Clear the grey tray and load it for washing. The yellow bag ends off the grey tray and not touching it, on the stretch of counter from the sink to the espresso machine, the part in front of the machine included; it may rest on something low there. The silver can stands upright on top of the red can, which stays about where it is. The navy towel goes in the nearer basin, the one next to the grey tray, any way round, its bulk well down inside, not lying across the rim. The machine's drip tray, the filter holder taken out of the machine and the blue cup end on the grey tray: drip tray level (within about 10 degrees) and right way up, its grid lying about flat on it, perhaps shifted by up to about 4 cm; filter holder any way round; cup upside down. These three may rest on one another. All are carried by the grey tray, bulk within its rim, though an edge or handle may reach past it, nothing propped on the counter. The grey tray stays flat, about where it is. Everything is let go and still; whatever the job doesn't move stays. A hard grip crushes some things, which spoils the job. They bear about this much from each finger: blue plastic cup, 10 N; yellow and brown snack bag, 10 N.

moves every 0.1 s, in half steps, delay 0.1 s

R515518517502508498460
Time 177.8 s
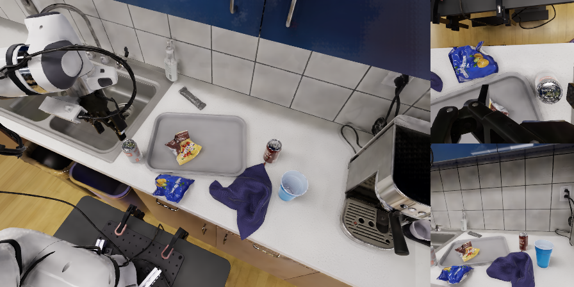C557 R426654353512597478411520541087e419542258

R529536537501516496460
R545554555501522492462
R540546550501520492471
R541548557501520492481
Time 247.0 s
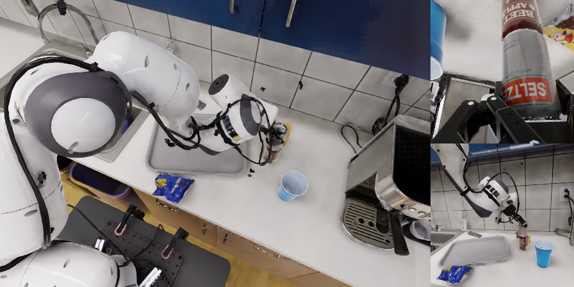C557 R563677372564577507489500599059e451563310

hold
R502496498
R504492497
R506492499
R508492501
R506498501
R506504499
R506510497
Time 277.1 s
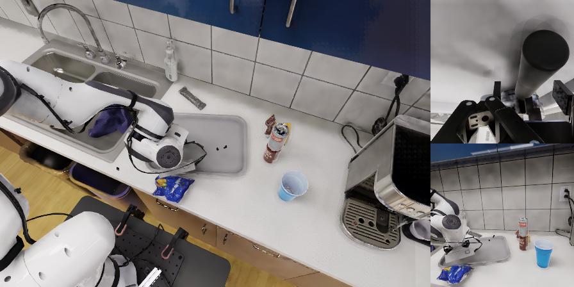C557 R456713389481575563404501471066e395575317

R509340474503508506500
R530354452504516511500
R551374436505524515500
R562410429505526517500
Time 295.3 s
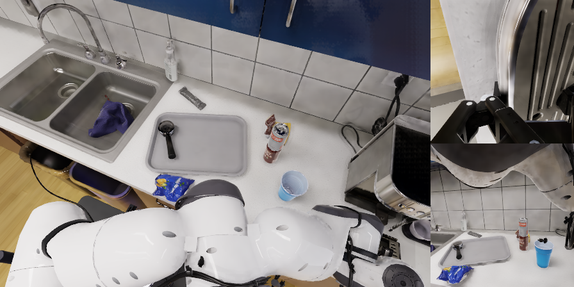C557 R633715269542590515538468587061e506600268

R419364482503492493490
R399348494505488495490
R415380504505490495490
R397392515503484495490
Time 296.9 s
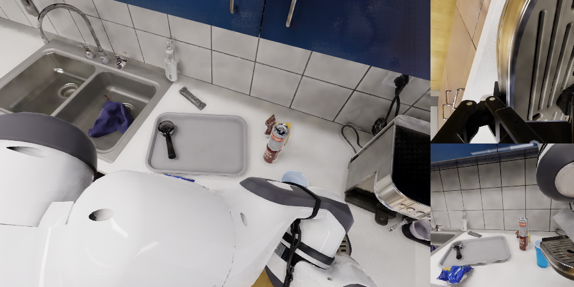C557 R577672274531590531501467594061e462549260

R436444549504472491490
R451448542504478491490
R452452548502476491490
R451454554504474491490
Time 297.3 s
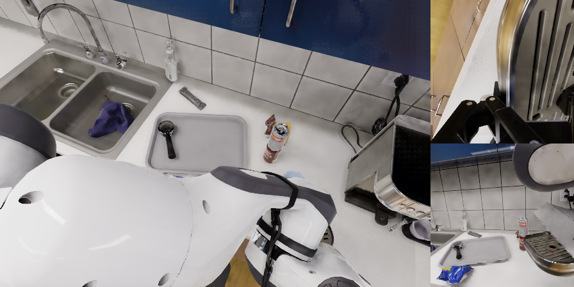C557 R567669280526590535489467594061e454546261

R445458565505472493490
R460460556504478491490
R461464562504476491490
R462468568504474491490
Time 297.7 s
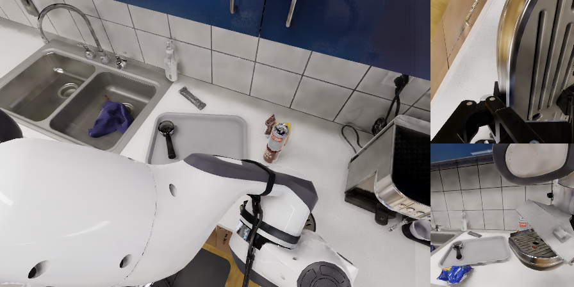C557 R557667287521590538477466591061e447544262

R458472579504470491490
R472472566504476491490
R473474572506476491490
R473478576506474491490
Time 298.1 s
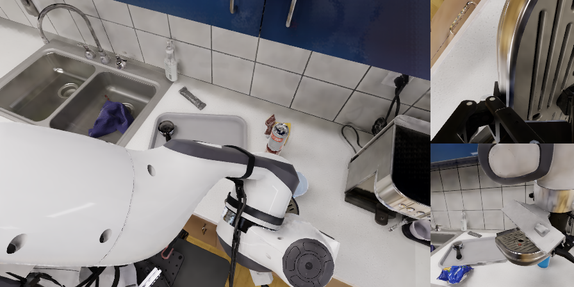C557 R549667296515590541465467587061e442543264

R471482585507472493490
R481480573507478493490
R482482577507476493490
R482486581506476491490
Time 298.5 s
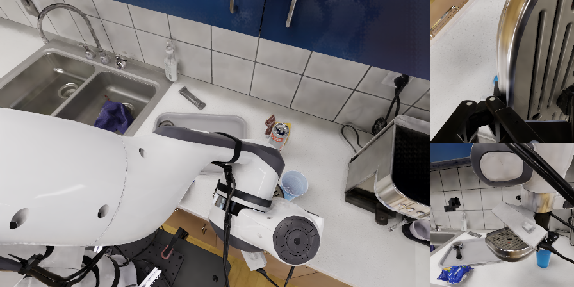C557 R542669306509590543454466582061e441543265

R478488590506472491490
R486488578507478493490
R489490581507478493490
R489494585509476492490
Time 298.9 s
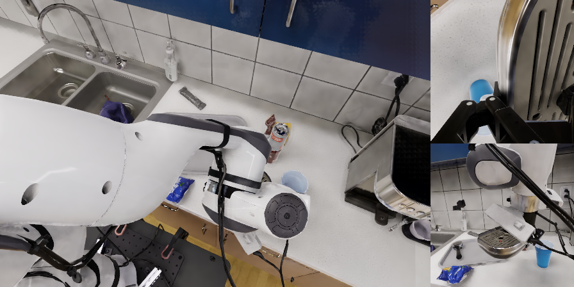C557 R535670316504590543443466575061e440543266

R487500594509472494490
R493500583509478494490
R496504588507478495490
R499504594509476494490
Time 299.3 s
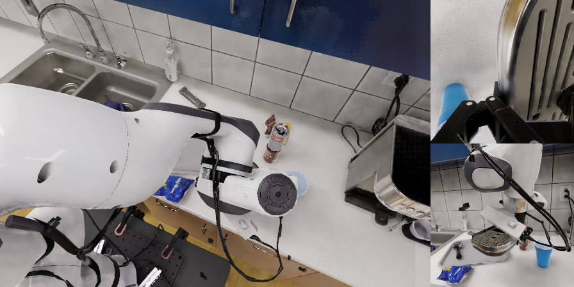C557 R529673325498590544434466567061e441543268

R499506604509474494490
R509502594509478494490
R510506598509478494490
R510510600509478494490
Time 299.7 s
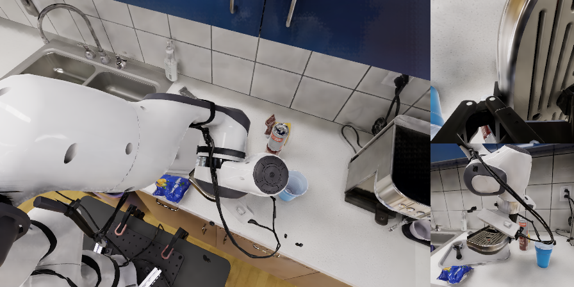C557 R523676335492590543426465558061e444544270

R508514608509474494490
R516510595509480492490
R516514599507478493490
R517516601507478493490
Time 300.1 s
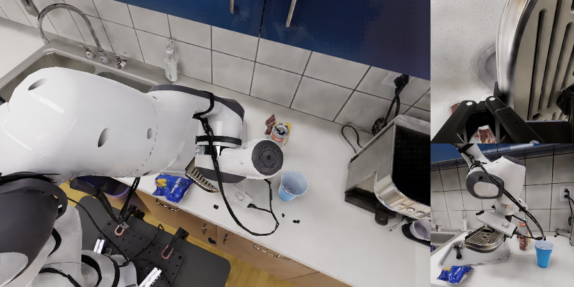C557 R518679346486589543420464548061e449545273

R512520610507474493490
R518516596507478493490
R519520600507478495490
R519524602507478495490
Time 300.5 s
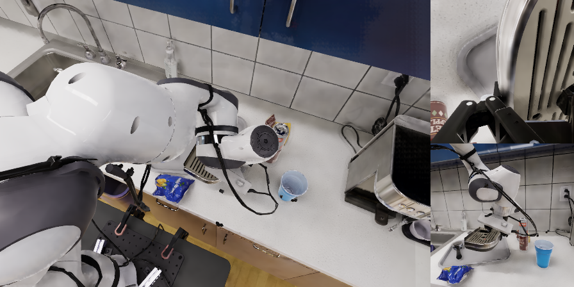C557 R514683356481589542415464538061e455548277

R517528613507476495490
R521522600507480495490
R519524604507480495490
R518526609507480495490
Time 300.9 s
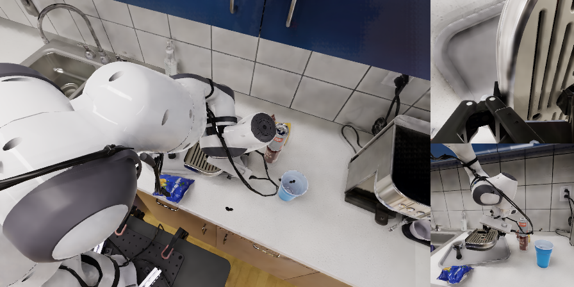C557 R511687366476589539411464528061e462552282

R513530616507478495490
R515524605507482495490
R517536601507484497490
R520548596507486497490
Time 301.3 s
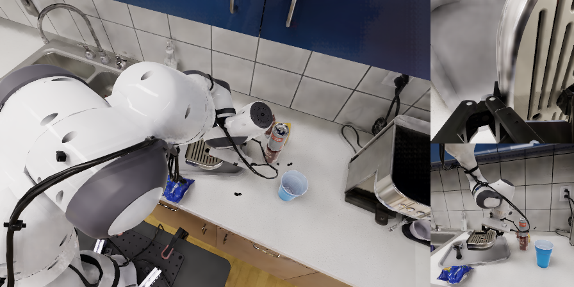C557 R509692377472589536408465517061e468557287

R520558594507488497490
R522550583507490497490
R527552568507496497490
R530548553507498497490
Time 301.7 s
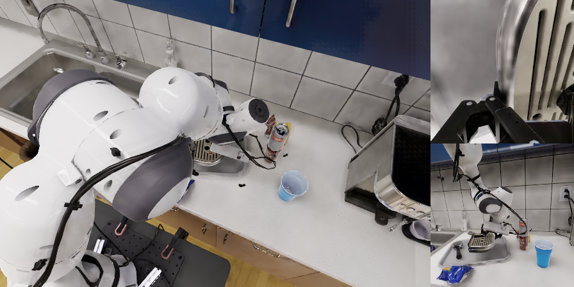C557 R506700384469589534407464510061e474564293

R534544542507500495490
R533538537507500495490
R533532537507500495490
R531524535507500495490
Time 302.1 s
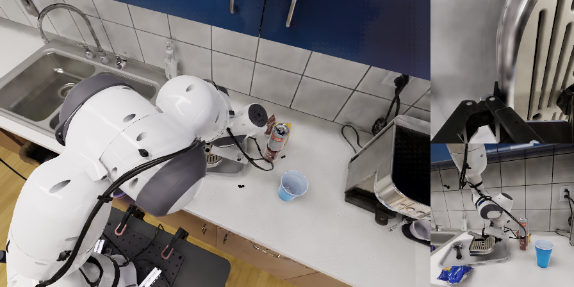C557 R506707386468588534407463509061e478569295

R531520535507500493490
R531518535507500493490
R531516533505500493490
R531516533505500495490
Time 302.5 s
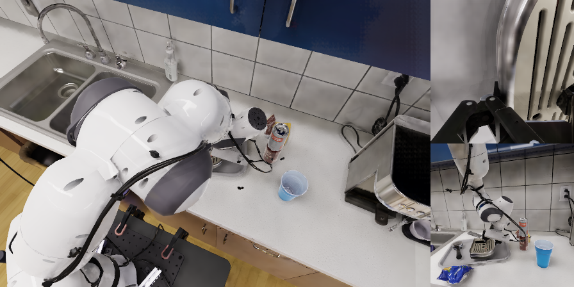C557 R507711387468588534407463509061e480572296

R530512531505500495490
R530508531507500493490
R530504531507500493490
R530500529507500493490
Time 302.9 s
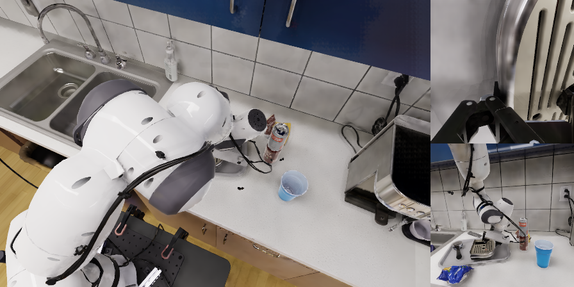C557 R507713387468588534407463509061e481573297

R530498529505502495490
R530496529505502495490
R525498526505502495490
R516500519
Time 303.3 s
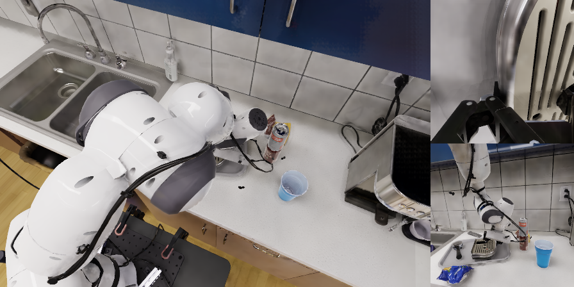C557 R510713389470588536407465508061e481574298

R508504509
R503502504
hold
hold
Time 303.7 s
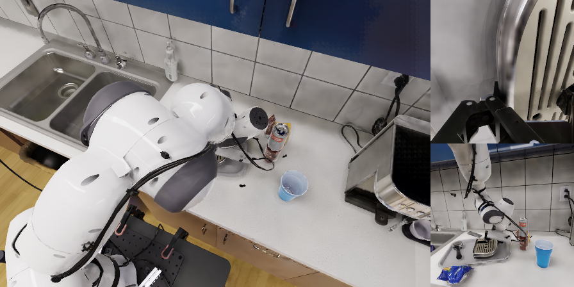C557 R511713391471588537406466508061e482575299

R498496498
R498496498
R498496498
R498496498
R498496498
R498496498
R498496498
R498496498
R498496498
R498496498
R498498498
R498498498
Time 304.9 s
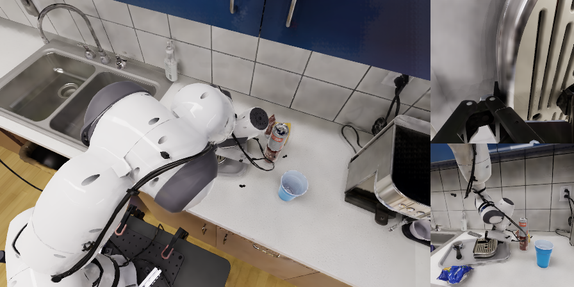C557 R511713391471588537407465508061e482575299

R497498496
R497498496
R497496496500498500526
R497496496500498500526
R497450496500500500526
R495404497498500500519
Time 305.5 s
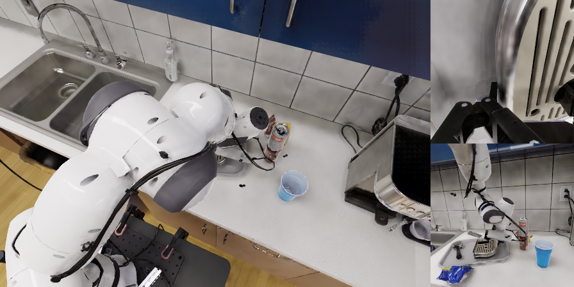C557 R511712391471588537406466508073e481574298

R487368484498496498510
R482348469495496497500
R464368425492488487500
R451392389488482480500
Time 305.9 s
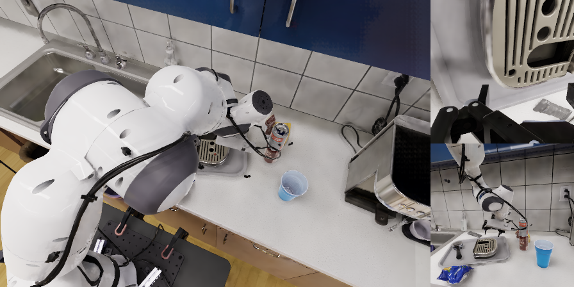C557 R511694392472589537405468505087e473564294

R449434381488480478500
R457464392488480480500
R469484412489484484500
R481496432492486487500
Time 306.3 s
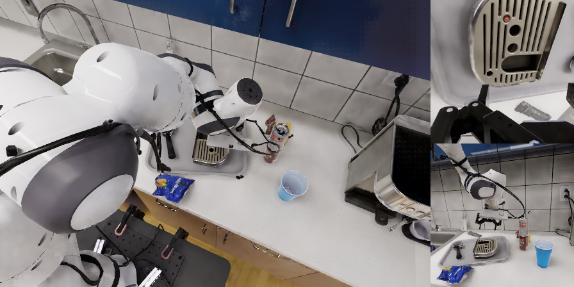C557 R504681379478592533403477498087e458552285

R489502449492488489500
R495504460494490489500
R498504468494490491500
R501502471496492491500
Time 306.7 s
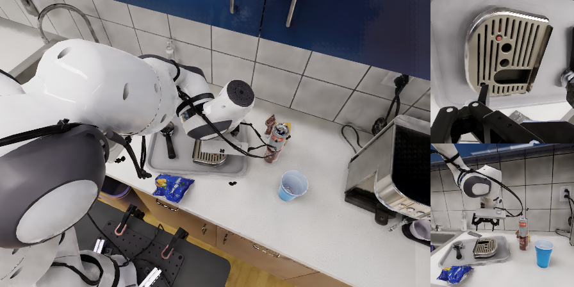C557 R501679372480593530402481494087e452548282

R503502475496492491500
R503502475496492491500
R505502481496494491500
R508504486497494493500
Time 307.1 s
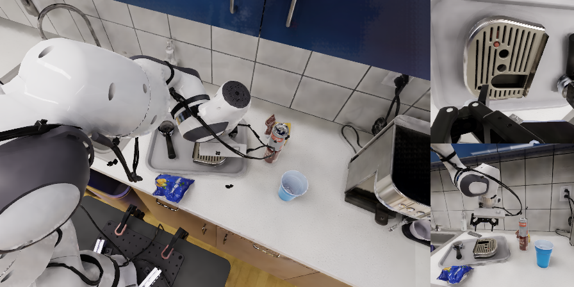C557 R500679369481594529402483492087e449547280

R510506490497496493500
R511508494497496494500
R511510496497496494500
R511510496497496494500
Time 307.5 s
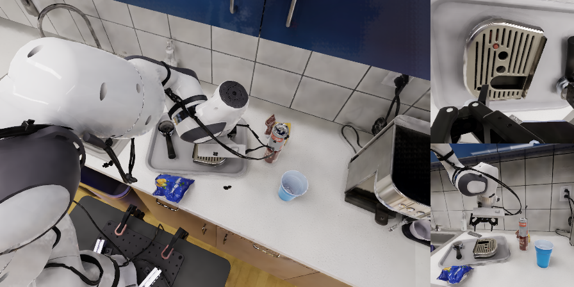C557 R500678368483594528402484492087e448546280

R510508498
R508508501
R505506503
R503506504
